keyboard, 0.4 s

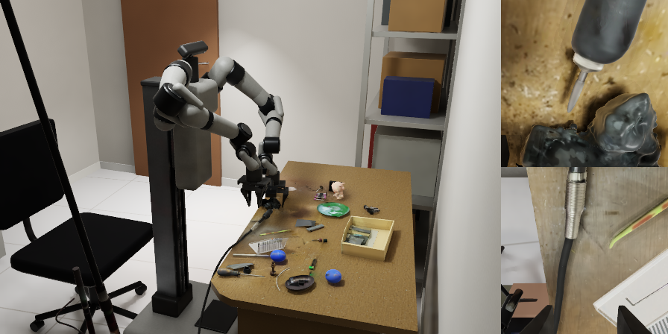R 13 704 1558, 1 100 -1, 94 -1 -34, 32. L 84 801 1770, -1 100 0, -100 -1 9, 82. Camera 821, 0 34 94, 100 0 0

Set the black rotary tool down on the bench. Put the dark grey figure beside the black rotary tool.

R> z2 L> a1 r40 s3
